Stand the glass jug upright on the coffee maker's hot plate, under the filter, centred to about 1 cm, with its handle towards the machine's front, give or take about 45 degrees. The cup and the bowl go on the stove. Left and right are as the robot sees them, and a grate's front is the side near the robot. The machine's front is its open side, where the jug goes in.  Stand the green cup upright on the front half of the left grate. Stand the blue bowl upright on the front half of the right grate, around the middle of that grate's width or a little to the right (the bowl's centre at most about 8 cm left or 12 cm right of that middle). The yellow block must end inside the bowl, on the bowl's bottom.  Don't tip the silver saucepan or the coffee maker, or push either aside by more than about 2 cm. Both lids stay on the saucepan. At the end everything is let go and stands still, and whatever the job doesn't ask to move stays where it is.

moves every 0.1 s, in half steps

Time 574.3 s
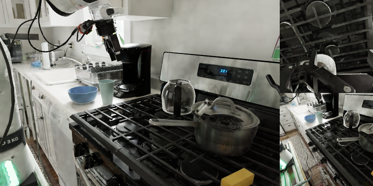C516 R479527467527596500464511592088e395429374

R491514525501496506491
R483528550503490510491
R478538572503486514494
R475546588504484519492
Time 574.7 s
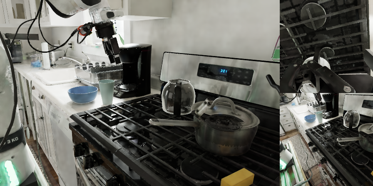C516 R477530471525597501461509592079e398428375

R476548594504482521492
R478546594506482521491
R478546596506482523489
R476546596506482523491
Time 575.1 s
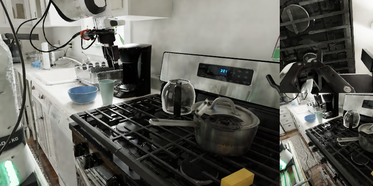C516 R473537483516599504453504588071e408428383

R476544594504484521491
R476546596504482521491
R476544596506482521492
R479542590506484521494
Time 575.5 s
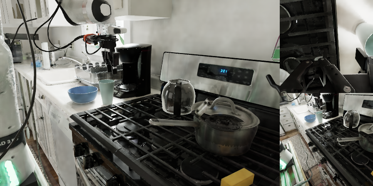C516 R468544497506600506446498584053e419430392

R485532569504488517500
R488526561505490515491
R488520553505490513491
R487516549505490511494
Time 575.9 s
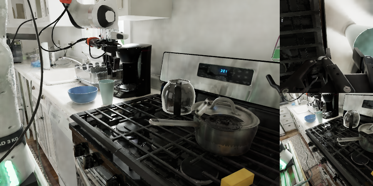C516 R466548505499600508442493581044e426433398

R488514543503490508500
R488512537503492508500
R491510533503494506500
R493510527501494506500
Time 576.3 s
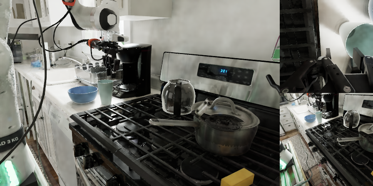C516 R465550509496600509440490579044e429435401

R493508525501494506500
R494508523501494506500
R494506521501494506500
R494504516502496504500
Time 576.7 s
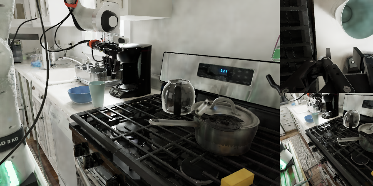C516 R464552512494599509439489578044e431436403

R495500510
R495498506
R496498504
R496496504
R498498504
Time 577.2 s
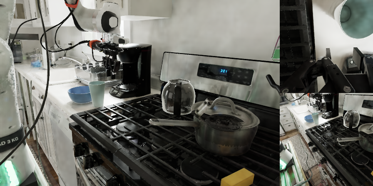C516 R464552513493599509439489578044e432437404

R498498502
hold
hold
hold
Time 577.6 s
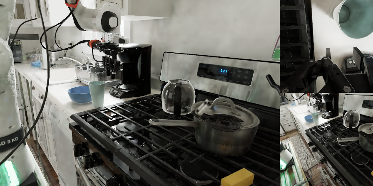C516 R464552513493599510438488578044e432437404

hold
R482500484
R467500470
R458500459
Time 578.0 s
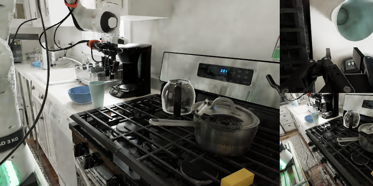C516 R462552513491599510438487578044e432437404

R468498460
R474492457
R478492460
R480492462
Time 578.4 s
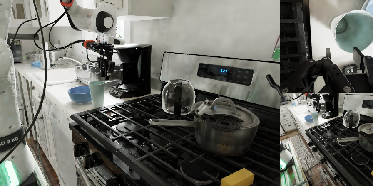C516 R457553510490599509438487577044e429435402

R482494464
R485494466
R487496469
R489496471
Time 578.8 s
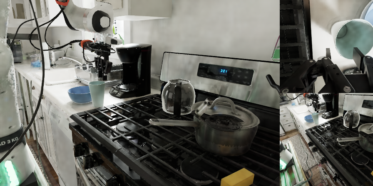C516 R454552507490599508438487577044e426434400

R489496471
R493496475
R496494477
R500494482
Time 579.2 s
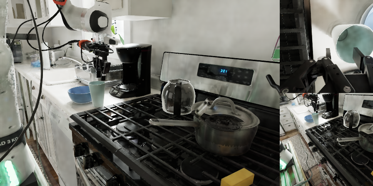C516 R452552505490599508438487577044e424433399

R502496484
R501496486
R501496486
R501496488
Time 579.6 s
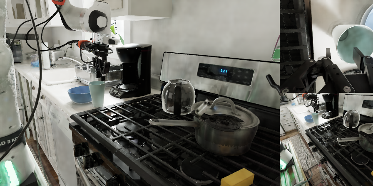C516 R452552504491599509438487577044e423432398

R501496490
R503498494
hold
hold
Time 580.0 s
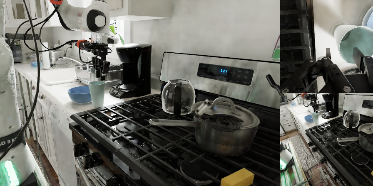C516 R452552503493599510438488578044e422432396

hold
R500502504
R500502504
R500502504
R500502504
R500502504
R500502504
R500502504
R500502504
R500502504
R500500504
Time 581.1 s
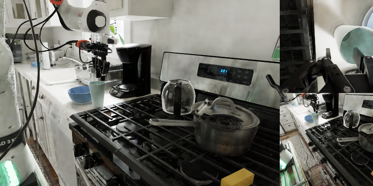C516 R452552503493599510438488578044e422432396

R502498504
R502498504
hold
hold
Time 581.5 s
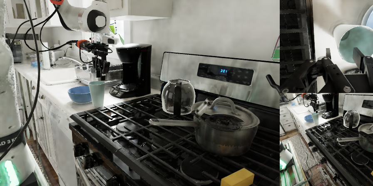C516 R452552503493599510438488578044e422432397

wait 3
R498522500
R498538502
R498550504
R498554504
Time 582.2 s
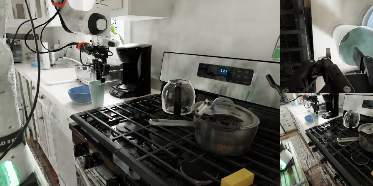C516 R452556504491599510438487577044e424433399

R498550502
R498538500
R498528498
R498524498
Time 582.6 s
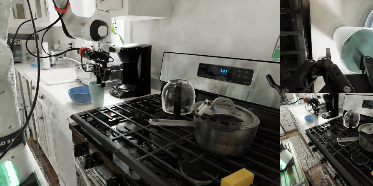C516 R452561505490599510438486577044e428435401

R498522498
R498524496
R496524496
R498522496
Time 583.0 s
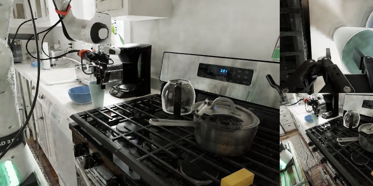C516 R452564505490599510438486577044e429435403

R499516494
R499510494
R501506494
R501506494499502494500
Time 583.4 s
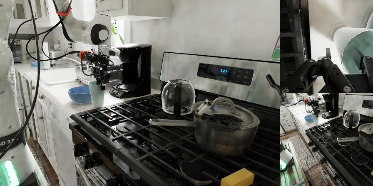C516 R451565506490599510438486577044e430436403

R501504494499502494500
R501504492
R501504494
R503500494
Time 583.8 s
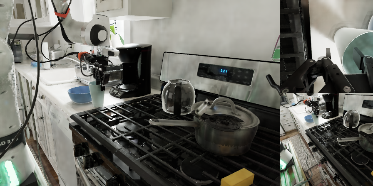C516 R451566505492599510438487577044e429436403

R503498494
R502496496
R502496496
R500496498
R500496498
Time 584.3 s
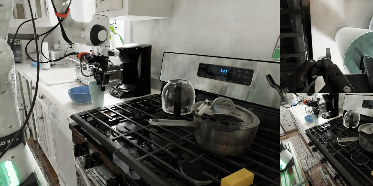C516 R452566505492599510438488578044e429436403

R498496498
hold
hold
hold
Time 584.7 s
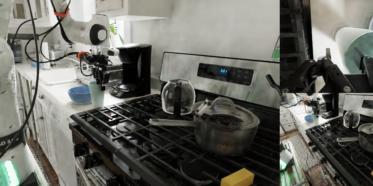C516 R452565505493599510438488577044e429435403

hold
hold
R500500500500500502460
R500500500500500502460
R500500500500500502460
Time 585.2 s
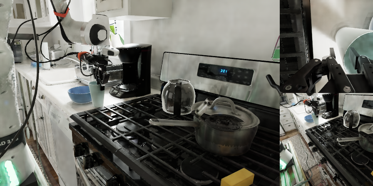C516 R452565505493599510438488577027e429435403

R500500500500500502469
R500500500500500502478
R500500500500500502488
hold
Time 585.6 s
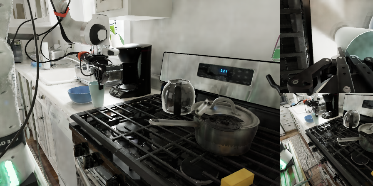C516 R452565505493599510438488578004e429435403

hold
hold
hold
hold
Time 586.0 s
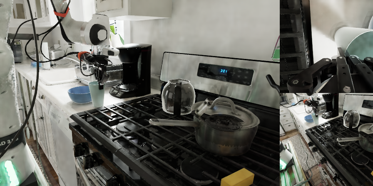C516 R452565505492599510438487578004e429435403

hold
hold
R498480500
R498460500
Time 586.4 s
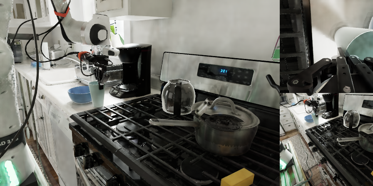C516 R452565504492599510438487578004e429435403

R498418502
R500382504
R500396504
R498428500
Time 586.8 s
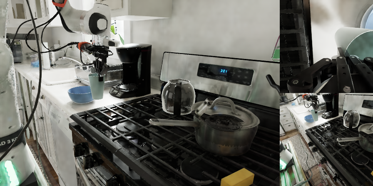C516 R452554505491599509438487578004e425433399

R498464498
R498488498
hold
hold
hold
R498496502
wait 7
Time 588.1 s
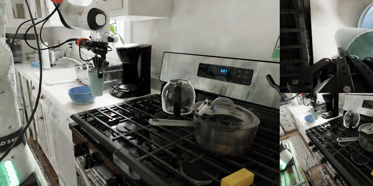C516 R452550505492599510438487577004e422432397

hold
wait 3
R517498474
R533494449
R550492427
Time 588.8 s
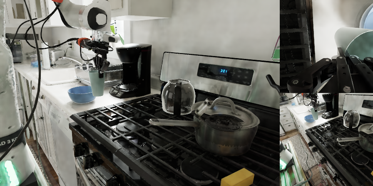C516 R454550502491599510438487578004e421431396

R543492436
R543492432
R542492428
R549492419
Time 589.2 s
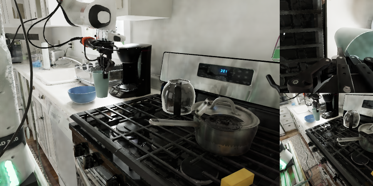C516 R461548493491599510439487578004e418430391

R539492436
R541492434
R541492430
R548494421
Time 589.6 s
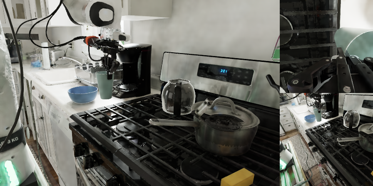C516 R467547483491599510439487578004e415429387

R539494436
R541494434
R541496432
R548496423
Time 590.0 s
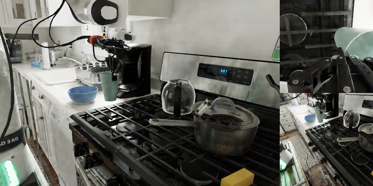C516 R474547474492599509439487578004e412428384

R536498439
R539498438
R541500434
R548502425
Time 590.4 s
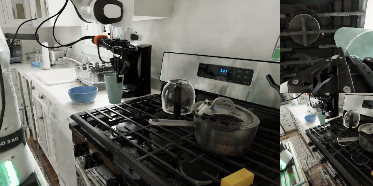C516 R481547464492599509439488578004e411428382

R536500439
R539502438
R541504434
R548506425
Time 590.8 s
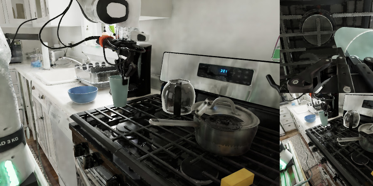C516 R486547457492599510439487578004e410428380

R538504440
R536510441
R531516449
R531518449
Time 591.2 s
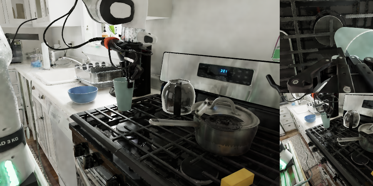C516 R492548447491599510439486578004e411428379

R531518457
R523524470
R518530484
R513534493
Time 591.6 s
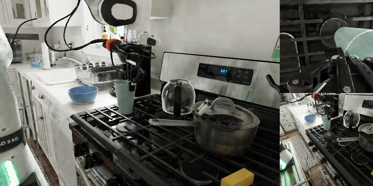C516 R494550443490599510439486578004e412428379

R514536497
R516536500499498494496
R518534500499498494496
R516534502499498494496
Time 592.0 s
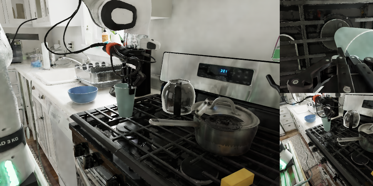C516 R494553442490599510439486578004e413428380

R516532502499496494496
R516526502499496494496
R516520504499496494496
R516516504499496494496
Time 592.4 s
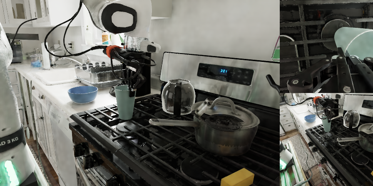C516 R494555442490599510440486578004e415428380

R516514504499496494496
R516512504499496494496
R516512504499496494496
R512512503
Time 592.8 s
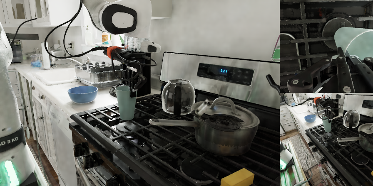C516 R495556442492599510439487578004e415428380

R506510503
R504506500
hold
hold
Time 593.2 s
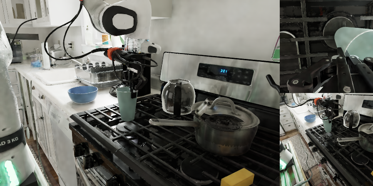C516 R495557442492599509438488577004e416428381

R502502500500502500532
R502502498500502500532
R500502498500502500529
R498500498500502500520
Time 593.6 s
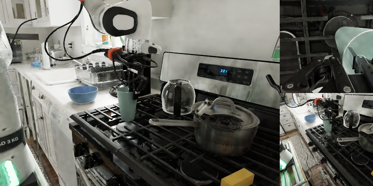C516 R496557442492599509438488577024e417428381

R498498500500500500511
R498496500
R498496500
R498496500
R498496498
R498496498
R498496498
R498496498
R498496498
R503450494
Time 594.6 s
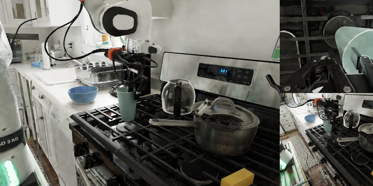C516 R496557442493599509438488577036e417428381

R505404488
R524386458500502502500
R541382430498504500500
R551420411
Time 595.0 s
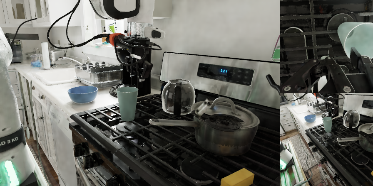C516 R499544439494599510439489578036e410427377

R554460405496502502500
R552490409496502504500
R539504436495500506500
R540504440495498506506
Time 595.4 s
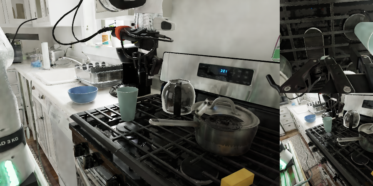C516 R507539424497600509442491581036e408427374

R545504438495498506506
R554504429496500504500
R544504440497498506500
R547506438497498506500
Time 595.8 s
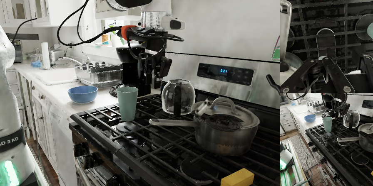C516 R513539415498600508443492582042e409427374

R551506435495498506500
R556506425496500504500
R546506440497500506500
R549506437497500506504
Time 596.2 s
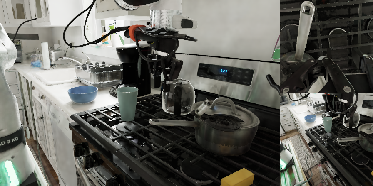C516 R520539404498600506445494583042e413427374

R551506435495498506500
R558506426496500504500
R548506441497498506500
R549506437497498506500
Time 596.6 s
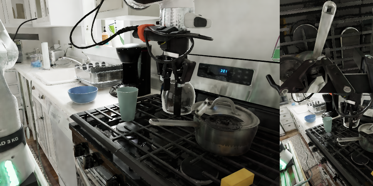C516 R526539395499600505446495584046e417428374

R553506433497498506500
R558506424495500506500
R549508437495500506500
R549510435497500506505
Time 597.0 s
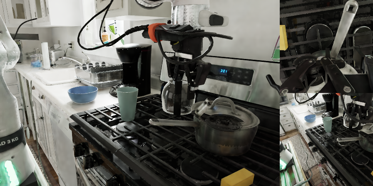C516 R532539386500600504448497585046e421428373

R551510433497498506505
R556508423497498506500
R549508437497498506500
R549512435497500506500
